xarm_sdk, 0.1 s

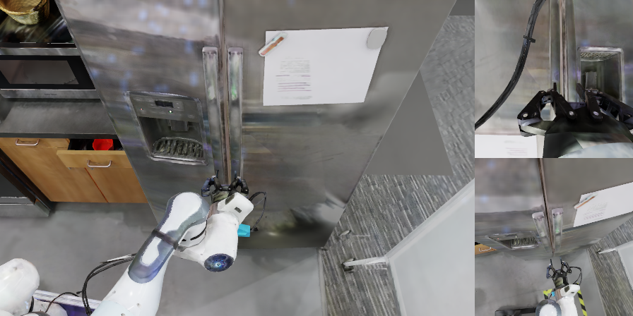R 519 468 283, -9 92 -38, -100 -9 2, 53. Camera 628 -112 1327, -7 52 -85, 99 13 0
arm.set_servo_cartesian([519.1, 467.5, 283.5, 177.6, 67.6, -87.1])
arm.set_gripper_position(513)

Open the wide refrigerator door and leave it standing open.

arm.set_servo_cartesian([534.6, 479.0, 284.1, 180.0, 69.5, -84.8])
arm.set_gripper_position(512)
